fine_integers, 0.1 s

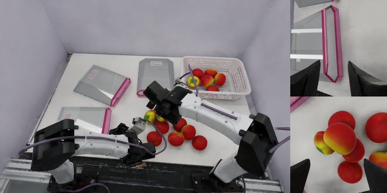R 267 -86 148, 55 -11 -83, -51 -83 -23, 91. L 194 127 86, 85 32 -42, -8 -72 -69, 45. Camera -129 -27 838, 57 3 -82, 1 -100 -3
26687,-8562,14832,-28001,8983,-8931,9100,19416,12682,8622,-21521,5668,-11617,4530

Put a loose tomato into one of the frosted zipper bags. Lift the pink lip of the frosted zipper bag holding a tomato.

26776,-8746,14833,-28025,8981,-9039,9100,19501,13718,9000,-19782,5843,-11386,4472
